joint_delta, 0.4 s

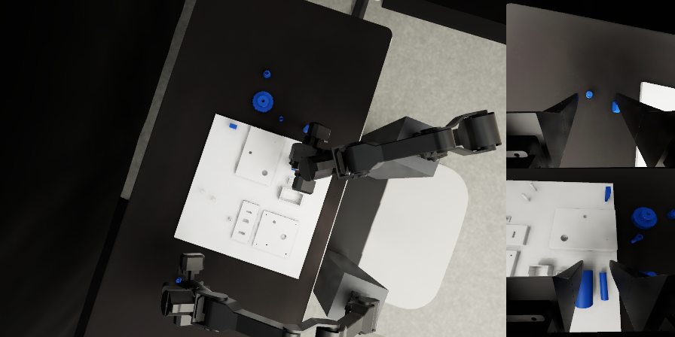R joints 34 92 52 -19 15 24, 337 -77 67, 56 6 -83, 11 -99 0, 40. L joints 13 120 88 -26 0 -3, 504 369 61, 51 12 -85, 28 -96 3, 57. Camera 414 40 1196, 2 -4 -100, -93 -38 0

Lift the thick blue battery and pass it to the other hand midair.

R598437436481553594501 L500500500500500500501
